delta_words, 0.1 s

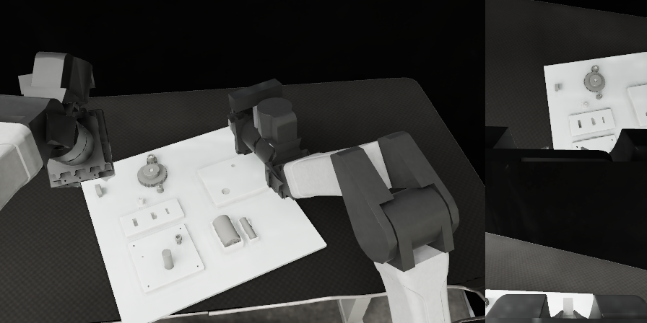R -14 612 687, -44 17 88, 89 -2 45, 10. L -239 522 465, -15 77 62, 97 -2 26, 39. Camera 711, 0 72 70, 100 0 0

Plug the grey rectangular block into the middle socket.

R left 14 up 8 near 40 cw 4 tipleft 2 close 10 L right 19 down 11 away 8 tipnear 5 ccw 7 tipright 1 close 13
